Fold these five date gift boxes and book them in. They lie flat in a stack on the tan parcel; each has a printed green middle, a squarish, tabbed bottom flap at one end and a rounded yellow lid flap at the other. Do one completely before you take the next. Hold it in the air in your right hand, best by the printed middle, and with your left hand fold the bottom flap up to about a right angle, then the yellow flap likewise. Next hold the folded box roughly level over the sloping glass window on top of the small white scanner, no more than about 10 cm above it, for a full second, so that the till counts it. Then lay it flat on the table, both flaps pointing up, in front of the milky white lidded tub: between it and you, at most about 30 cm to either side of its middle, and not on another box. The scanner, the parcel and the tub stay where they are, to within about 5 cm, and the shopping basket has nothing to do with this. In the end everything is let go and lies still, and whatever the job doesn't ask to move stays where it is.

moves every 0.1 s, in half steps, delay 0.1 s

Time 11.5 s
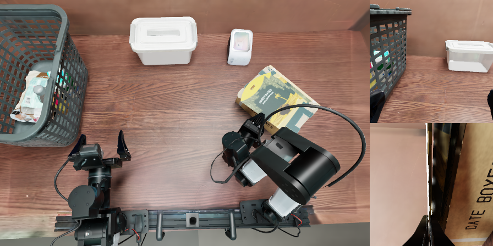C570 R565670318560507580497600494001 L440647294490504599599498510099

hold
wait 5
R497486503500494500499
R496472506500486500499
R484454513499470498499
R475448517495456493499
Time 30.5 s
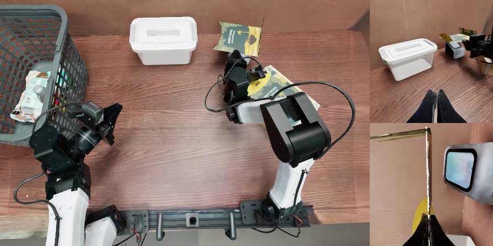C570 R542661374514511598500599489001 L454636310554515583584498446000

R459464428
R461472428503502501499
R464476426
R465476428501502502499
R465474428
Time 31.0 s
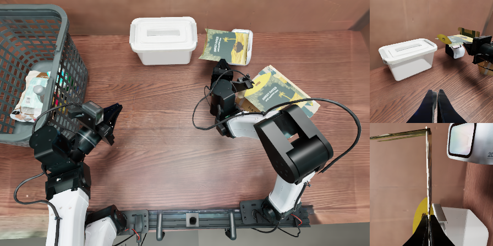C570 R530658362511510599501599490001 L454636310554515583584498446000

R465474428503502503499
R467476427
R469480428501502502499
R470478430
R470476430
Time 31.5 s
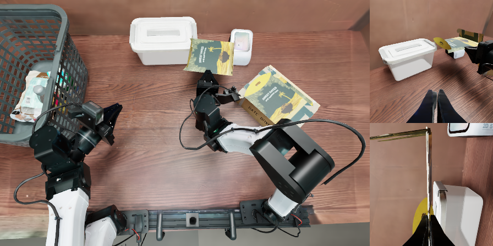C570 R517655350508510599501599490001 L454636310554515583584498446000

R468478431503504503499
R469478433502502504499
R468480435501500502499
R465478439501500506499
R459482446501496506499
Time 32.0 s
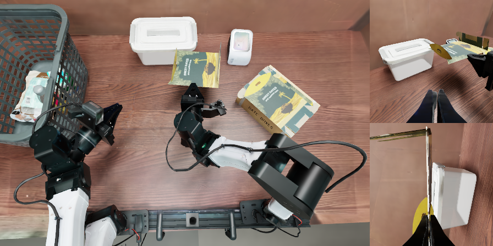C570 R504654336504512599503599488001 L454636310554515583584498446000

R452480453499492509499
R444484465496484510499
R438494472491478510499
R436510488487470510499
R429524497482460510499
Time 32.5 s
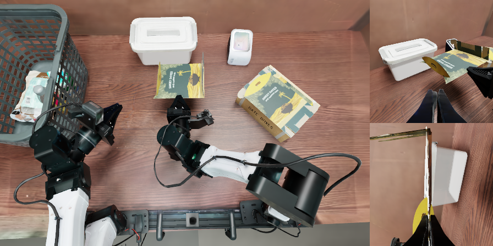C570 R491656327492518598505598482001 L454636310554515583584498446000

R427544507478454505499
R424560511474448500499
R437568516478454499499
R446566516481460497499
R460564513488470498499
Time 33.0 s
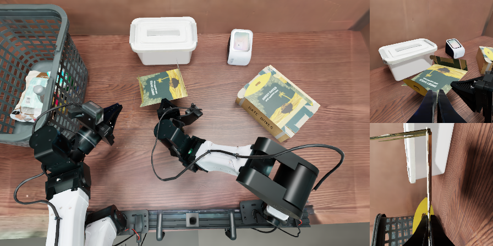C570 R479668329468532589511595470001 L454636310554515583584498446000

R471554513494480501499
R482534510497486499499
R491528510499492498499
R495520513
R497522514
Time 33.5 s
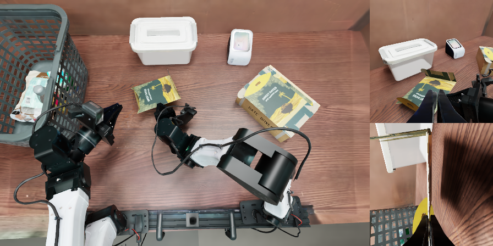C570 R475677330461535585514594467001 L454636310554515583584498446000

R501520513
R501514513
R501508513
R501510513
R503512512
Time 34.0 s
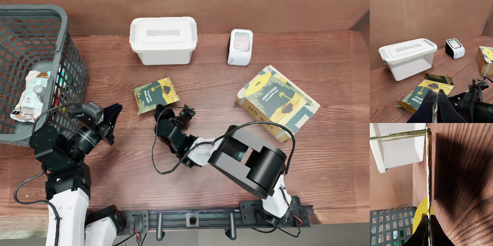C570 R474682331461536585514593467001 L454636310554515583584498446000

R503512512
R503508512
R505504511
R506502508
R506502508
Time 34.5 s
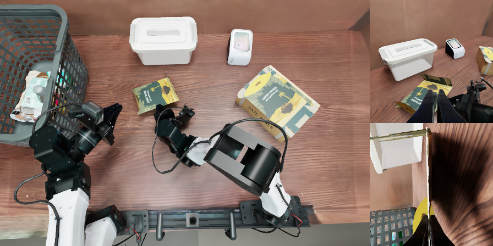C570 R474684332461535585513594468001 L454636310554515583584498446000

R505502507
R506502508
R505502507
R503502503
hold
hold
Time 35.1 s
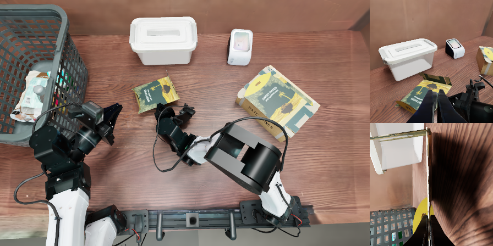C570 R474684333460535585514594468001 L454636310554515583584498446000

hold
hold
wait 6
R502502499500500500519
R502502499500500500519
R502506499493500499515
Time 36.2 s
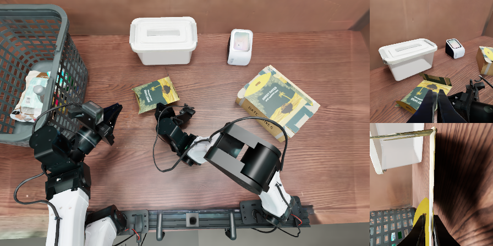C570 R474684333460535585514594468019 L454636310554515583584498446000

R504508498486498497500
R501514497472496497507
R494502501465496500506
R480480504464498507509
R479482502461498506507
